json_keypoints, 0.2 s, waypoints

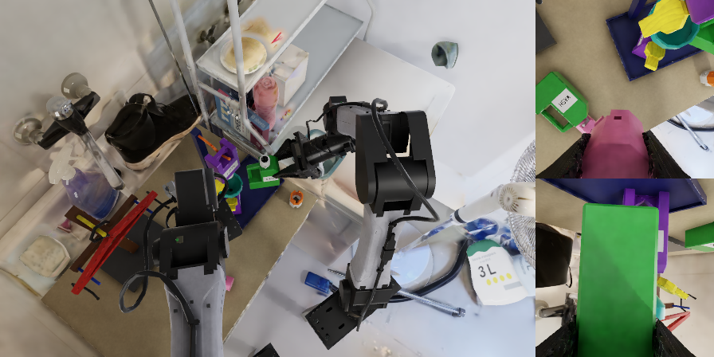R 345 -190 223, 37 77 -52, -91 42 -3, 41. L 277 15 336, 34 -15 -93, -13 -99 11, 32. Camera 71 30 987, 32 -23 -92, -58 -81 0
{"right": {"points": [301.1, -282.8, 284.8, 372.8, -202.8, 223.5, 317.8, -177.5, 222.0]}, "left": {"points": [235.3, 32.6, 447.6, 273.2, -10.6, 339.2, 280.1, 40.2, 333.6]}}

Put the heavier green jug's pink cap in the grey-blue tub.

{"right": {"points": [340.5, -288.9, 272.5, 398.5, -201.3, 213.6, 380.5, -192.9, 211.9]}, "left": {"points": [235.6, 53.1, 474.4, 283.3, 24.1, 367.7, 285.1, 43.9, 365.0]}}
